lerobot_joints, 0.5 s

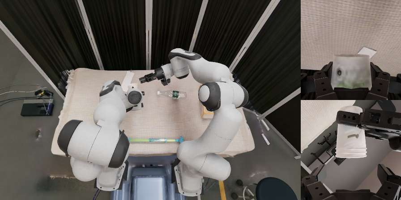R joints -24 33 40 -111 61 103 47, 499 91 262, -37 92 -15, -70 -16 70, 80. L joints 27 -22 -42 -164 43 177 62, 434 136 191, 55 13 -83, -23 97 0, 52. Camera -163 -2 1200, 48 2 -87, 6 -100 1
{"right_j1.pos": -24.5, "right_j2.pos": 33.2, "right_j3.pos": 39.9, "right_j4.pos": -110.5, "right_j5.pos": 61.4, "right_j6.pos": 102.9, "right_j7.pos": 47.3, "right_grip.pos": 94, "left_j1.pos": 26.9, "left_j2.pos": -22.0, "left_j3.pos": -42.1, "left_j4.pos": -164.2, "left_j5.pos": 43.2, "left_j6.pos": 176.8, "left_j7.pos": 61.9, "left_grip.pos": 61}

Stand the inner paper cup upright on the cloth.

{"right_j1.pos": -20.4, "right_j2.pos": 33.5, "right_j3.pos": 41.8, "right_j4.pos": -112.2, "right_j5.pos": 65.2, "right_j6.pos": 108.8, "right_j7.pos": 45.8, "right_grip.pos": 94, "left_j1.pos": 26.9, "left_j2.pos": -22.0, "left_j3.pos": -42.1, "left_j4.pos": -164.2, "left_j5.pos": 43.2, "left_j6.pos": 176.8, "left_j7.pos": 62.1, "left_grip.pos": 61}
